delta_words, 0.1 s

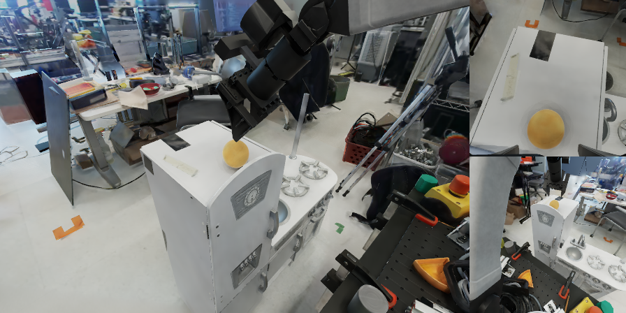R 28 241 446, -54 77 34, 53 0 85, 73. Camera 997, 0 57 82, 100 -1 0

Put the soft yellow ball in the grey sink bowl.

R left 14 down 21 away 7 tipnear 1 tipright 1
